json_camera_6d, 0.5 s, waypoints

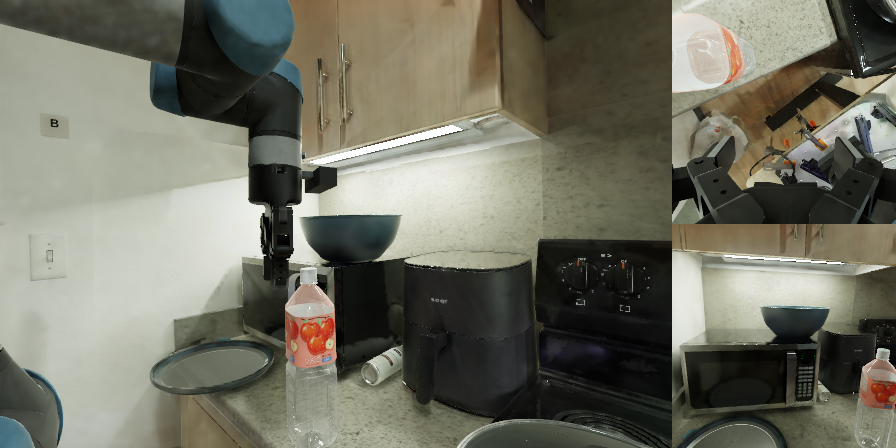R -86 79 458, 0 100 -4, 32 -3 -95, 85. Camera 381, -2 -100 0
{"arm": {"position": [-0.086, 0.079, 0.458], "rotation": [0.948, 0.014, 0.317, 0.317, -0.034, -0.948], "gripper": 0.085}}

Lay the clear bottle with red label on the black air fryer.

{"arm": {"position": [-0.057, 0.033, 0.545], "rotation": [0.886, -0.011, 0.464, 0.464, -0.020, -0.886], "gripper": 0.085}}
